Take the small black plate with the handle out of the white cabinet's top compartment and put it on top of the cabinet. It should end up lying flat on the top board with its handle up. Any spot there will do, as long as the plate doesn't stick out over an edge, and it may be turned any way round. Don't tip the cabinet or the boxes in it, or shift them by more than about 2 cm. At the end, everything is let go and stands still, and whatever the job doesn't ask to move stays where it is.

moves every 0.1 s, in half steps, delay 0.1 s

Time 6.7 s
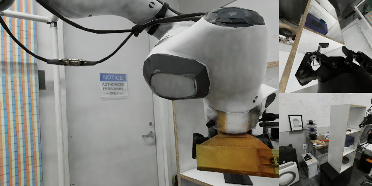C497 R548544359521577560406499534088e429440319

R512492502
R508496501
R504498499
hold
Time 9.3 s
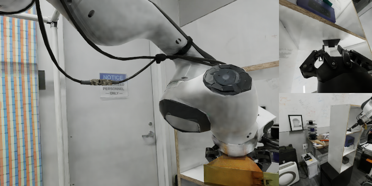C497 R563554379534568565412499547057e448449312

R503506504
R503506504
R503506504
R503506504
R500506502
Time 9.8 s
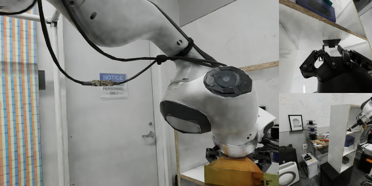C497 R564555380534568565411499547057e449450312

R500504500
R500504498
hold
hold
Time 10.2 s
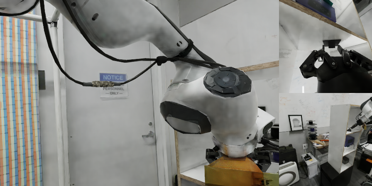C497 R564555380533569564411500546057e449450312

hold
hold
hold
R500498500500502500460
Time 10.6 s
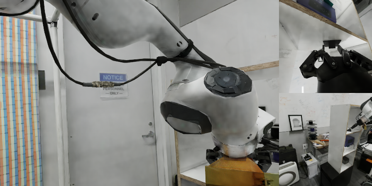C497 R564556380533569564411501546057e449450312

R500498500500502500460
R500498500500502500460
R498498502500500500460
R498498502500500500463
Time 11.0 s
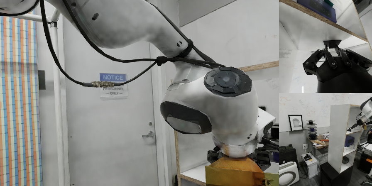C497 R564556379534569564411501546032e449450312

R498498500500500500472
R498500500500500502474
R498500500500502502474
R498500500500500502474
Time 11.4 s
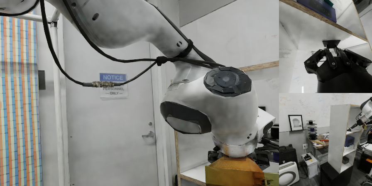C497 R564556380534569564411501546026e449450312

hold
hold
hold
hold
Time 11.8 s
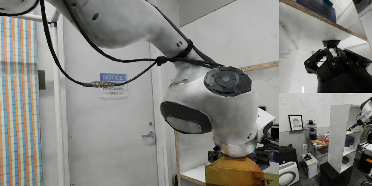C497 R564556380533569564411501546026e449450312

hold
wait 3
R491482493
R482466487
R456440469
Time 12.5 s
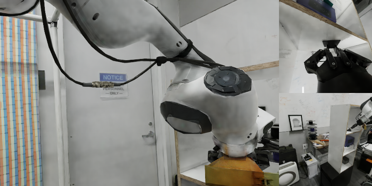C497 R564555380533569564411500546026e447449313

R435418450
R406406432
R386402421
R375402417495502497490
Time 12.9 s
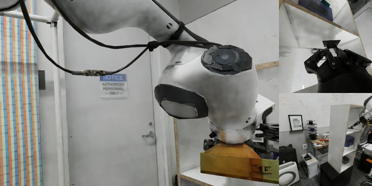C497 R558545374531568566411498545026e438444316

R371404416493502495490
R379396418493504493490
R388386425495504493490
R407372438495504493490
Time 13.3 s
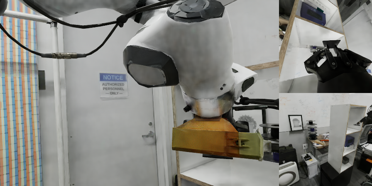C497 R543531364530569566410497544026e416438329

R421362450497504494490
R440356465499504494490
R453356473
R469354485
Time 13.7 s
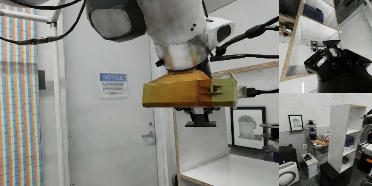C497 R532508356533569565411500545026e398439341

R485350492
R503350504
R516350510
R545366527
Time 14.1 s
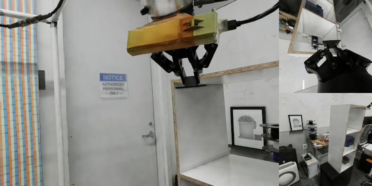C497 R530486356534569564411501546026e392441344

R570380543
R588418554
R599450559
R605472558
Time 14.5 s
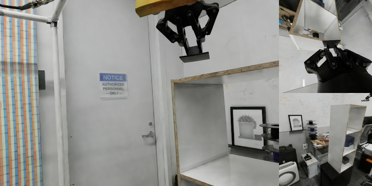C497 R536472362535570562412502547026e396440342

R585482539
R585488539
R588490542
R596492551
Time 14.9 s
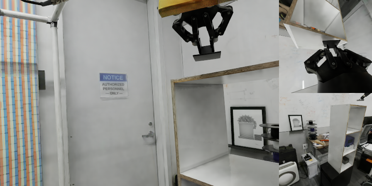C497 R546471369533571563411500546026e406438336

R594504555
R587510551506498497490
R578514542506498497490
R561506528508498497490
